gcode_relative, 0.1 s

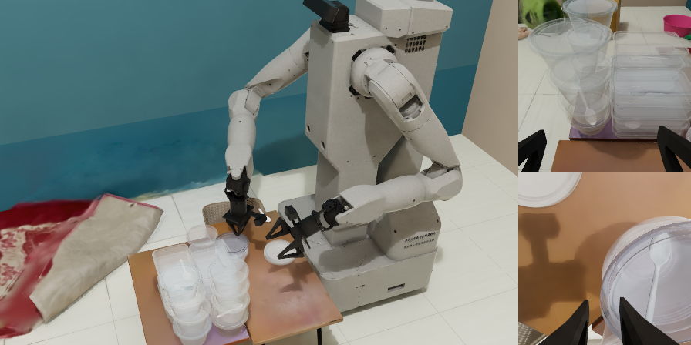R 439 49 115, -1 0 -100, 76 65 0, 25. L 406 319 263, 93 3 -37, 2 -100 -1, 89. Camera 881 1503 1408, -28 -78 -56, -94 34 0

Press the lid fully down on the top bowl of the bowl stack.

T1 G91 G1 X1.4 Y0.9 Z3.9 A-0.1 B0.1 C0.0 S25.1
